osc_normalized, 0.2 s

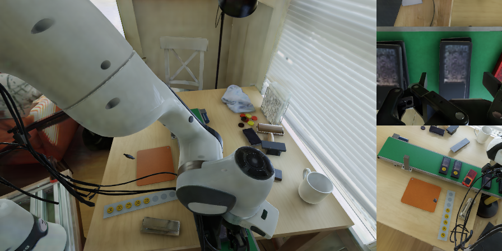R 487 -250 77, -2 1 -100, 33 94 1, 88. Camera 303 -359 679, 38 63 -68, 85 -53 -2

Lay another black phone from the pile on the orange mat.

[-0.004, 0.000, 0.001, 0.000, 0.000, 0.000, -1.00]
